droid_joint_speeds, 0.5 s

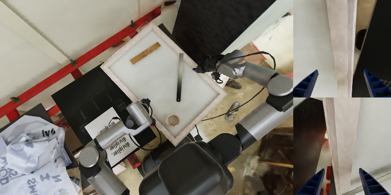R joints -77 -106 104 -98 70 -28 -99, 372 -486 45, 35 5 -94, -14 99 0, 56. L joints -85 31 -73 -101 -114 -79 -8, 368 -47 55, 22 -13 -97, -14 98 -16, 73. Camera 251 -8 1088, 13 -9 -99, -58 -82 0

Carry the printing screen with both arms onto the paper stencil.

[0.07, 0.09, 0.04, 0.05, -0.02, 0.11, -0.02, 0.49, -0.27, -0.23, -0.32, 0.34, 0.24, 0.05, 0.02, 0.47]
